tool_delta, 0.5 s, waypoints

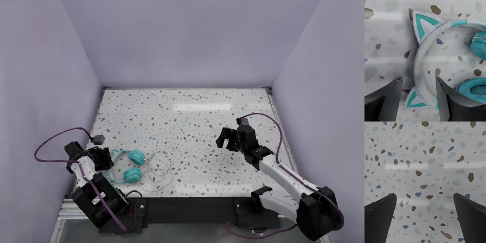R 222 846 437, -24 64 73, 95 32 3, 87. L -370 903 344, 12 84 53, 99 -15 1, 48. Camera 965, 0 83 55, 100 0 0

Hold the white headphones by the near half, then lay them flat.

R500500500 L483498533499500501499
